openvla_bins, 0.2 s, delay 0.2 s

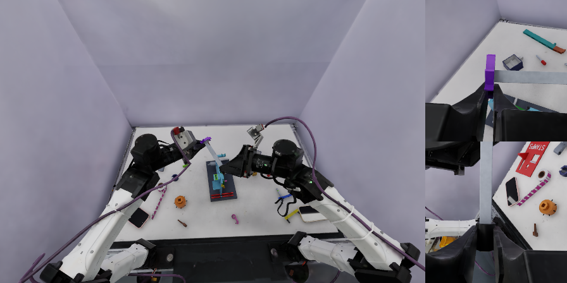R 40 86 556, -91 -16 38, 37 8 92, 20. L -37 8 596, 85 -39 36, 50 81 -30, 8. Camera 878, 0 -62 -79

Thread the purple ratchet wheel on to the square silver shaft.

128 128 128 128 128 128 19 129 129 127 128 128 128 0
